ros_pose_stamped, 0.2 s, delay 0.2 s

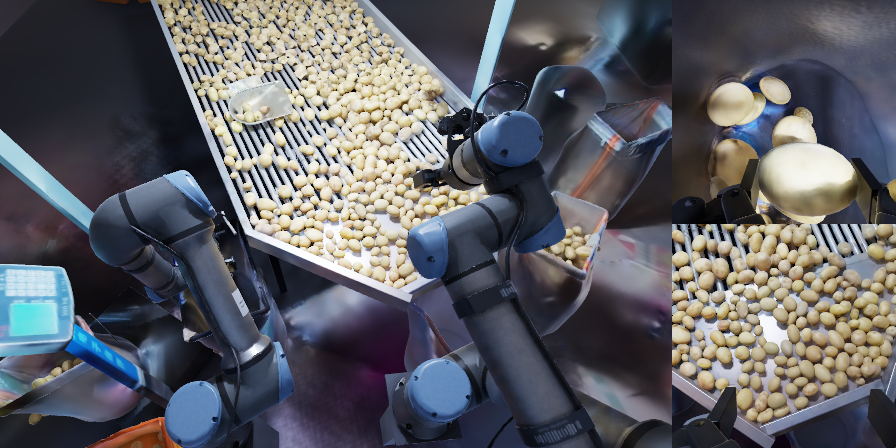R 374 -302 422, 47 1 -88, 3 -100 1, 87. L 518 345 -216, 0 0 -100, 30 -95 0, 62. Camera -132 -37 1064, 55 -4 -83, -9 -100 -1
right_pose: {position: {x: 0.3741, y: -0.3023, z: 0.4222}, orientation: {x: 0.969, y: 0.015, z: 0.245, w: 0.000}}
right_gripper: {position: 0.0870}
left_pose: {position: {x: 0.5185, y: 0.3452, z: -0.2160}, orientation: {x: -0.989, y: -0.151, z: 0.002, w: 0.000}}
left_gripper: {position: 0.0617}

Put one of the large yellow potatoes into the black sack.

right_gripper: {position: 0.0876}
left_pose: {position: {x: 0.5180, y: 0.3454, z: -0.2441}, orientation: {x: -0.989, y: -0.151, z: 0.002, w: 0.000}}
left_gripper: {position: 0.0781}
